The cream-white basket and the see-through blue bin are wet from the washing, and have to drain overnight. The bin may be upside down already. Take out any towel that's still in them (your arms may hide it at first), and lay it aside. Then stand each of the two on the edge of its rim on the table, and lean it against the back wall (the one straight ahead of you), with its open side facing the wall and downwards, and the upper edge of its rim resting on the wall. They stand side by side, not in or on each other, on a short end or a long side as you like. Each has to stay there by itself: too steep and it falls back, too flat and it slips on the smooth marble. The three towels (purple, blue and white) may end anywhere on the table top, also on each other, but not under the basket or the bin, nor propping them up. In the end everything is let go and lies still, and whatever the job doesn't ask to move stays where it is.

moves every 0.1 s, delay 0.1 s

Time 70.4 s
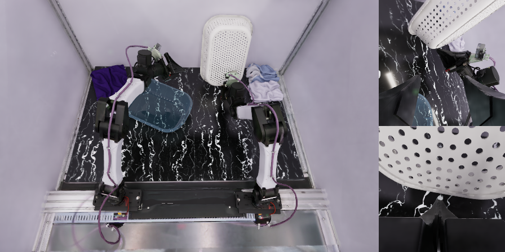C562 R551727436480531593598500521000 L494691431578526557547416475065

hold
L500498501
R500496486 L495496493506501506483
R500493472 L490494486512504511483
R500488459500499500500 L486491480516506515487
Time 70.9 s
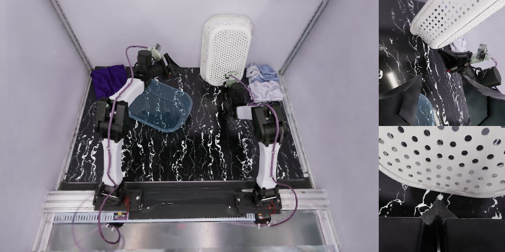C562 R551730434480533592598500521000 L493693431577528558549417474055

R497469458504499500500 L485478476520507516500
R494453475509499501500 L487467481520506513500
R494449477509498501500 L487466482520505512500
R496455474507498501500 L486472484519505512500
R498464467503498500500 L485482483516505512500
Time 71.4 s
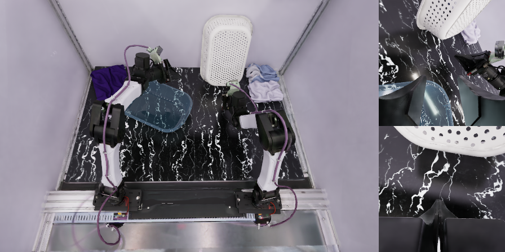C562 R551727418479536591597500522000 L490692424577530557559433456049

R497465463501497500500 L484483483516505513500
R495466461500496500500 L483482482516505513500
R496471460498496499500 L482481482516504513500
R496475457497496499500 L481480482517504513500
R496478456496496498500 L481481482517504513500
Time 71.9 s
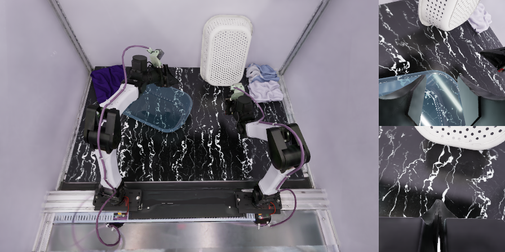C562 R551716405477536591597500525000 L487691418576532556564451441049

R497482456495496498500 L481483483516504512500
R498489469496497498500 L480485481518505514500
R499495482496498499500 L478485479520506516500
R499503491496498499500 L476486476522506518500
R499506493497498499500 L475485475523507518500
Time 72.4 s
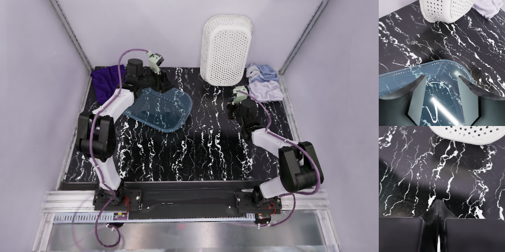C562 R551710394475539589596500528000 L481690410575534557566477428049

R498502495 L474487475524507519500
R498500496 L474489476524507519500
R498499497 L474492477524507519500
R498497498 L475492478524507519500
R499496499 L475493478524507519500
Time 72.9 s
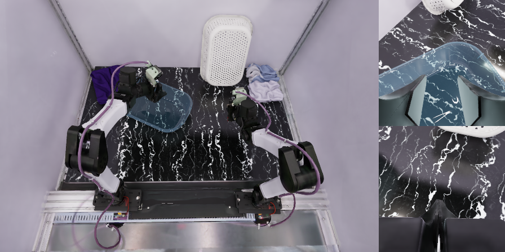C562 R551711393474541588596500529000 L473690401573535559560510420049

R499496499 L475492479525508519500
R499497500 L474493479526508518500
L474494479526508518500
L475496479526509518500
L477496478526510518500
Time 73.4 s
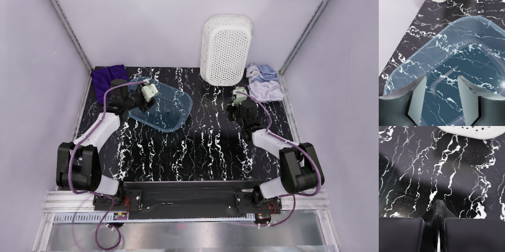C562 R551710393473540588596500529000 L463693392569536562547543423049

L478496478526511517500
L479498477526512517500
L480499476526512517500
L481500476526512517500
L481500476525513517500
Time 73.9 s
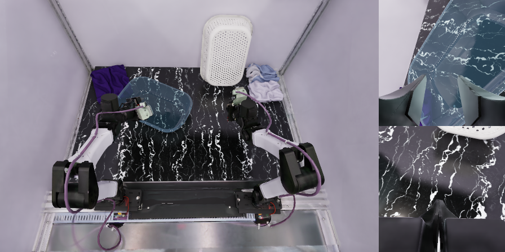C562 R550710393473540588596500529000 L454697384567535565529569433049

L481500476525513517500
L482501476525513517500
L483503474525514517500
L485507474525514517500
L486510475525515516500
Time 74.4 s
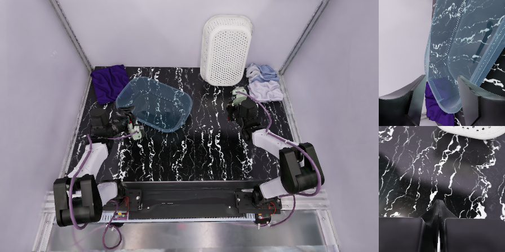C562 R550710393473540588596500529000 L442701375566532568503589455049

L492516480523515512500
L498517486520514507500
L504513492515513503500
L507507496513511500500
L507500499512509499500
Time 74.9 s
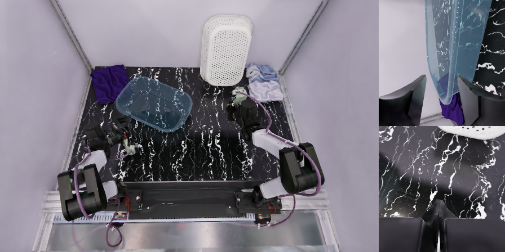C562 R550710393473540588596500529000 L439711371569528566489595472049

L506501499509507497500
L505501498506506497500
L504499498505505496500
L503499498505505496500
L503503497503505496500
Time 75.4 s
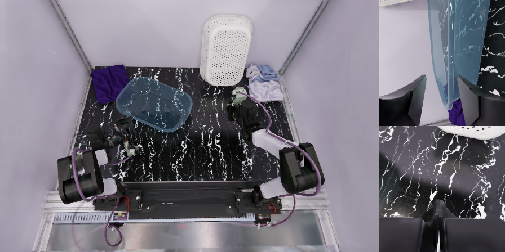C562 R550710393473540588596500529000 L439713371572523565488597480049

L503505497502504495500
L504503497502504495500
L504501496501504496500
L503498497500503496500
L503495497500503496500
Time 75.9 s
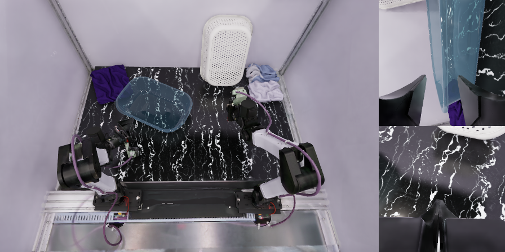C562 R550710393473540588596500529000 L440716372574520565488598483049

L502497496499503496500
L503498496498503496500
L503500495497503495500
L503500496497502496500
L502501497497501496500
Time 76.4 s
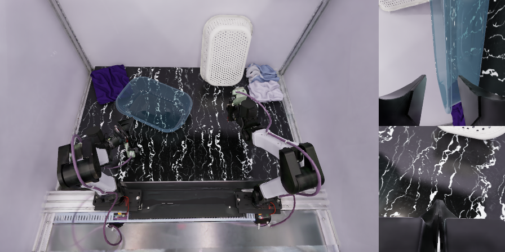C562 R550710393473540588596500529000 L440715371575518564490598485049

L501501498498501498500
hold
hold
hold
hold
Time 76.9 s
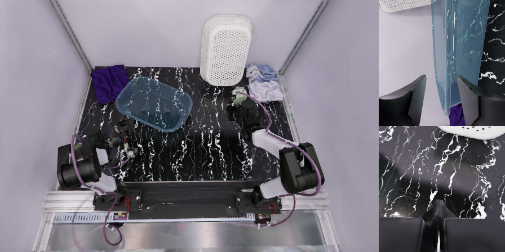C562 R550710393473540588596500529000 L440715371576517563492598483049

hold
hold
hold
hold
hold
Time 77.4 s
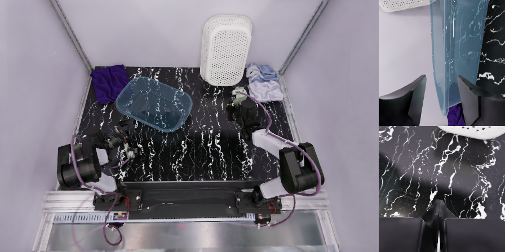C562 R550710393473540588596500529000 L440715371576517562492598482049

hold
L507503500501499501500
L514506499500498500500
L517506505
L515504512
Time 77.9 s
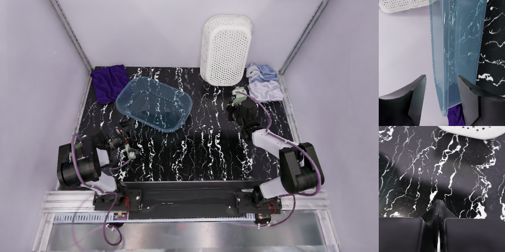C562 R550710393473540588596500529000 L444717369577518561492598481049

L507498519502496501500
L501495517503496501500
L500492518503496501500
L500491519504497501500
L502492519503497500500
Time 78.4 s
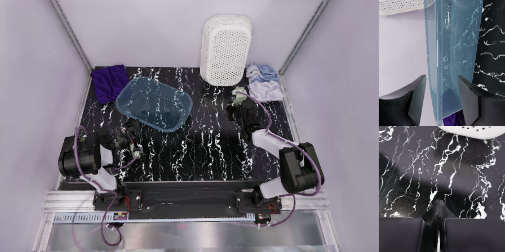C562 R550710393473540588596500529000 L446718372576519562491598480049

L503494519503498500500
L503494518502498500500
L502492518503498500500
L501492515503498500500
L500494512502498500500
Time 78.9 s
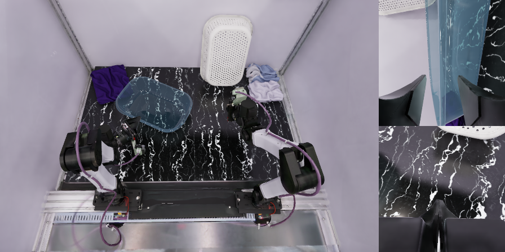C562 R550710393473540588596500529000 L447718375576519562491598481049

L500495509502498500500
L500494509502498500500
L500494509502498500500
L501494509503498500500
L500494508503499500500
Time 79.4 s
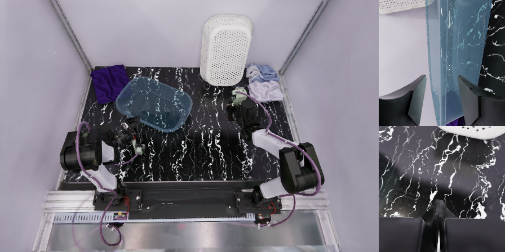C562 R550710393473540588596500529000 L447718376575519563492598481049

L499496505
L499497503
L499498501
hold
hold
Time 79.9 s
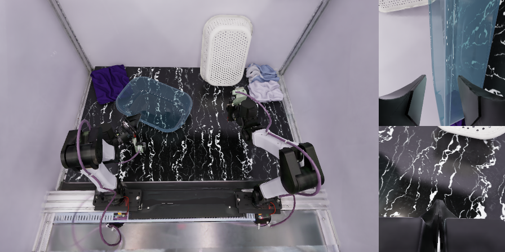C562 R550710393473540588596500529000 L447717378575518564492598483049

L500500500500500500460
L500500500500500501460
L500500500500500501463
L500500500500500500491
L500500500500500500493
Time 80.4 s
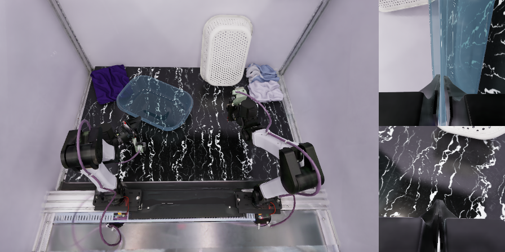C562 R550710393473540588596500529000 L447717378575518564492598483007

L500500500500500500493
L500500500500500500493
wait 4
L500485501499500499493
L500470503498500498493
L499457504497500497493
L500466502496500497494
L500474505491500494494
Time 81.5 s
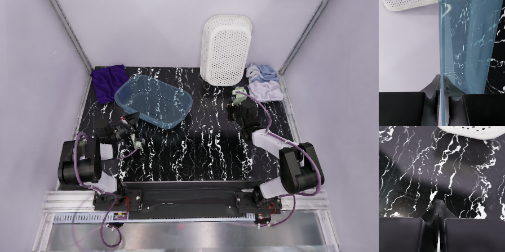C562 R550710393473540588596500529000 L447707380574516565492599485006

L500474509489501492495
L499463515490501491495
L500463511496501493495
L502462516495502491495
L502468520490503487495
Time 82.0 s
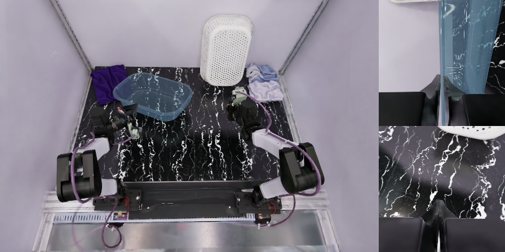C562 R550710393473540588596500529000 L446697384575517564501596473006

L502472521490503487495
L502467525489504485495
L504469524487504482495
L504467527483505479495
L503465528483505478495
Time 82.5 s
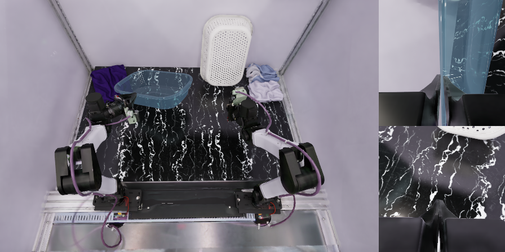C562 R550710393473540588596500529000 L445688396577515562518588456006

L503467525482505478495
L503470522481505478495
L503474519480505478495
L502477518479505478495
L501479517479504478495
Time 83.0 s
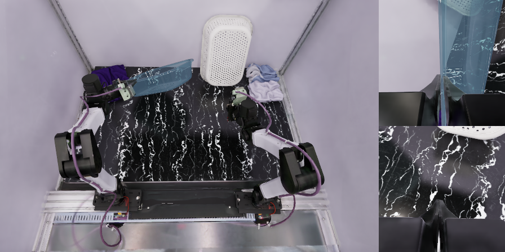C562 R550710393473540588596500529000 L446679407581509558537569437006

L500480516479504479495
L500481516479504479495
L500480517480505479495
L499481518480505480495
L499482518481505480495
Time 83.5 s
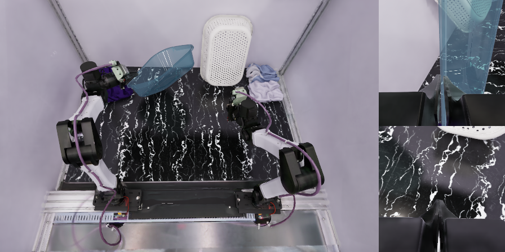C562 R550710393473540588596500529000 L447675415584505554549537421006

L498483517481505481495
L498484517481505481495
R486504502500498500500 L498486515483505483495
R471507504501495500500 L498488513485504484495
R458510505501493501500 L497490510486504486495
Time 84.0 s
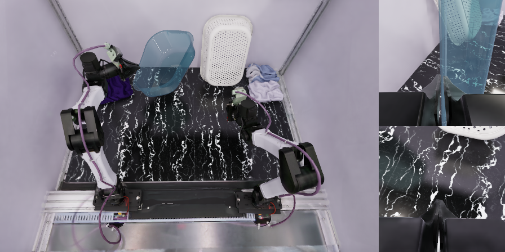C562 R549710393472540587595500531000 L447674422586501551551508414006

R469507504501495501500 L497489506491503490495
R471504506503496502500 L496490507492503491495
R470502509504497502500 L495491508492503491495
R461504510504496503500 L495493512491503490495
R468503506503496502500 L494495509493502492495
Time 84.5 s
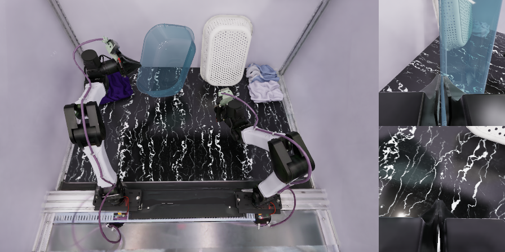C562 R534715394463539584591499541000 L448674426588498548547488413006

R470503506502496503500 L494498509491502491495
R470502508503497503500 L494499509491502491495
R461504510503495503500 L494499512490502490495
R468505505502496502500 L494499509493501492495
R469505504502496502500 L494502509491501492495
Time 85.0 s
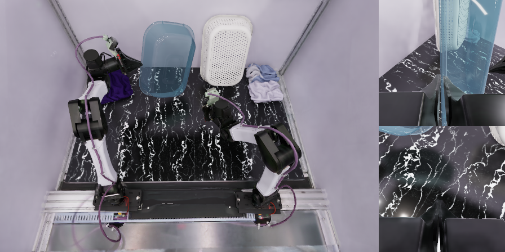C562 R519718397455537581587499549000 L448677431589495546542470414006

R469504506502496503500 L494503510491502491495
R461505509503495503500 L494505514490502490495
R469505506502496502500 L494504511492501492495
R469507504501496502500 L494508511490501492495
R468506505501495502500 L494506511490501491495
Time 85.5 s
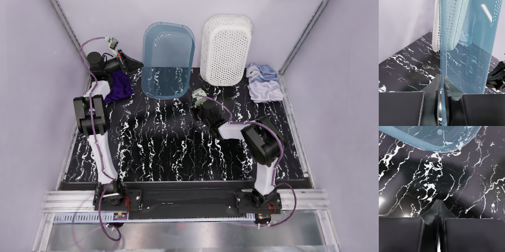C562 R506722398448535578583499556000 L448683435590493544536454419006

R460506508502494503500 L494506515490502490495
R469506504501495502500 L494505511492501492495
R469508505501495502500 L494507513493500493495
R468507508502495502500 L495506514494500494495
R463506512502494502500 L495503518497500495495
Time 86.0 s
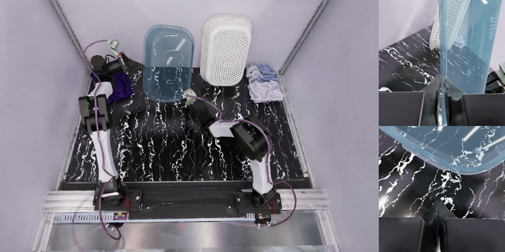C562 R492725402443532575579499561000 L448690440590490542529441424006

R465507514502495502500 L495506519498499496495
R472506515501496502500 L496508517498499497495
R479505517501497501500 L497506516498498498495
R487505514 L498502513498498498495
R492506511499499499500 L498498508498498498495
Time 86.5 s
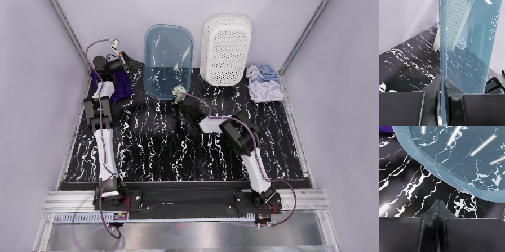C562 R480725408439527574577500564000 L447694445591489541527440424006

R496508509 L498497506499498498495
R497509509498500498500 L498497504498498498495
R498510508 L498497504499498498495
R500512507498500498500 L498497504498498498495
R501511507 L498497504499498498495
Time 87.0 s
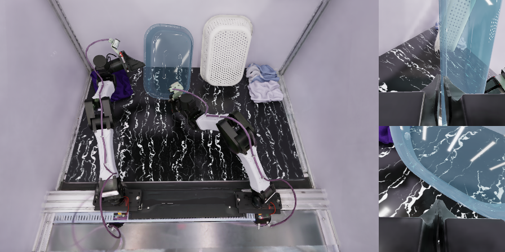C562 R476724413438524575577500564000 L447694446591489541527440425006

R501511507 L498497503
R500509507 L499497503
R501508504 L499498503
R503509502498500498500 L499498503
R504510500497500498500 L499498503
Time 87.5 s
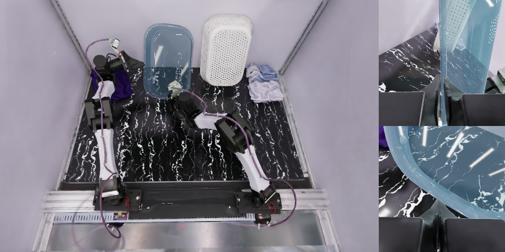C562 R475725415438523575577500564000 L447693446590489541526438426006

R505510500497500497500 L499498502
R505510500497500498500 L499498502
R505509500498500498500 L499498502
R504508500 L499498502
R504508500 L499499502
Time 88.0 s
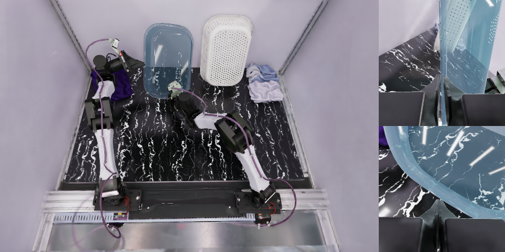C562 R475726415438524574577500564000 L447693446590488541526439426006

R504506500
R504504500
R503502500
R501502499
R500502498
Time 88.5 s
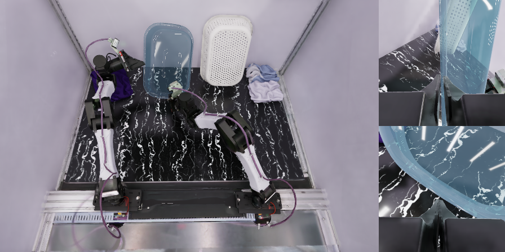C562 R476727415438525574577500564000 L447693447590488542527439425006

R500502498
R500502498
R500502498
R500502498
R500501498
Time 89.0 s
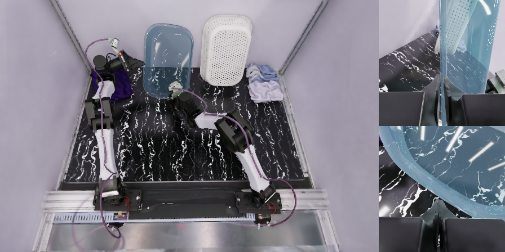C562 R476727415438526574577500564000 L447693447590488543527439425006

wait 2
R499498500
R499498500
R499497500
R499497500
R499497501
R500498503 L500500499499500500540
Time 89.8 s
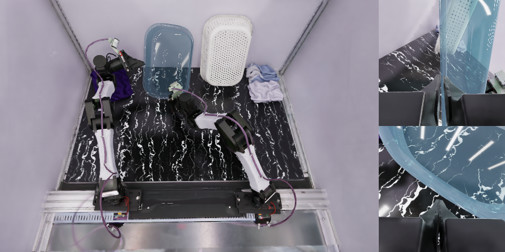C562 R476728415438526574577500564000 L447693447590488543527439425006

R500498504 L500500499499500500540
R499498506 L499503502498498502540
R499497508 L498507503498497505518
R500497510 L497509505498496506513
R500495512 L496508505498495507507
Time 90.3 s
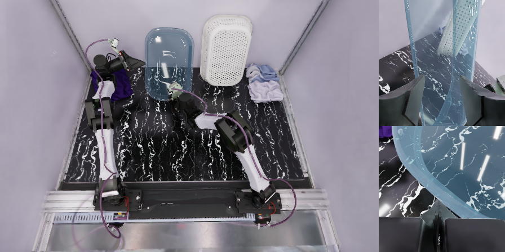C562 R476729414438527573576500565000 L446695449588489547530436429056

R500493514502502501500 L495503505499495508500
R500492516502502501500 L494499504500495508500
R501491517502503502500 L486495501502497507500
R502490518502503502500 L479491497503499506500
R503489519503503502500 L472486493503501504500
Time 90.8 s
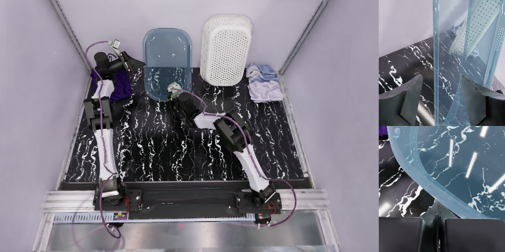C562 R475730415437528573576500565000 L443701453584497555539433437060

R504489519503504502500 L466481491503501504500
R504488526503504502500 L466478481498501504500
R505488531504505502500 L471479471493502504500
R505487537504506503500 L477476459487502503500
R507487538504506503500 L481473452485503503500
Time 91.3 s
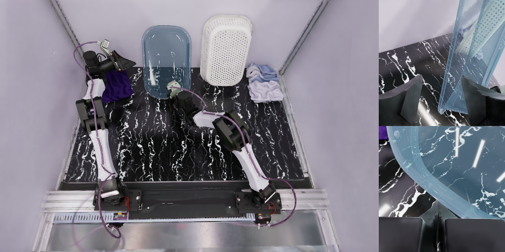C562 R474730420438526574576500565000 L430699451579504561545427448060

R507487536503506502500 L484476452484503502500
R507488532503505502500 L486484455484503501500
R506489527503505502500 L489494459484503500500
R505490521503504502500 L496502467488504499500
R505490518502504501500 L498501471490504499500
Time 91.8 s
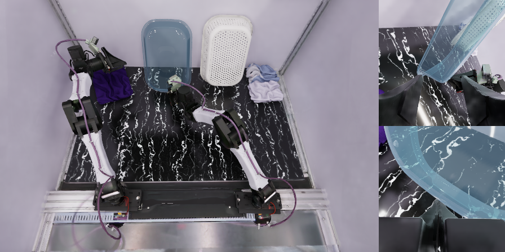C562 R475729428439524576578500562000 L423691441576517562548421462060

R505490518502504501500 L499496474493504499500
R505490518502504501500 L498490475495504500500
R506490519503504502500 L496483477498504500500
R506490518503504502500 L495478479500503500500
R506490517502504502500 L496474480501503500500
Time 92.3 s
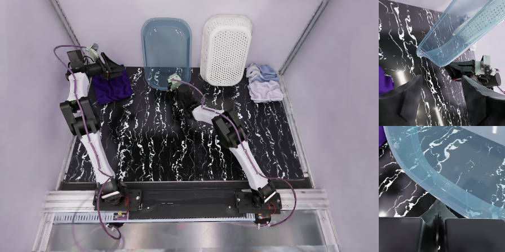C562 R474729430440524576579500562000 L421697435576526560547415477060

R506489517502504501500 L497473481502503501500
R506489516502504501500 L498473483503504501500
R506489515502504501500 L499474486505504500500
R506490513502504501500 L501476488506505500500
R506490513502504501500 L502478490507505500500
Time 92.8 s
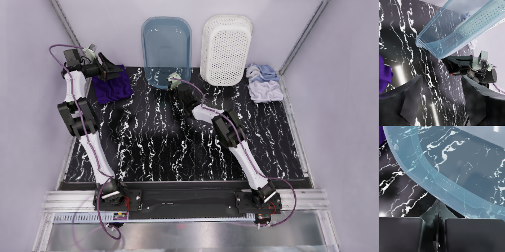C562 R474729432440524577579500561000 L419695432575530559548414482060

R506490512502503502500 L502479490507505500500
R506490512502503502500 L502478492507505500500
R506490511502503501500 L502478492508505499500
R505492508502503501500 L502478493507504499500
R502496504 L502481493506504498500
